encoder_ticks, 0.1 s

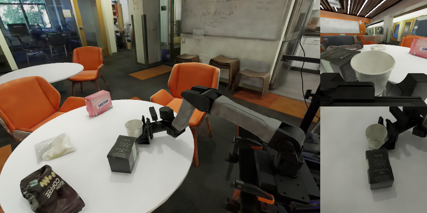R joints -25 172 102 62 -58 -6, 588 -119 17, 83 55 -7, 55 -84 0, 68. Camera 224 456 573, 31 -82 -49, -94 -35 -3
1762,4005,3211,2757,1385,1975,68

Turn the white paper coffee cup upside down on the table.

1760,3983,3194,2754,1383,1975,66
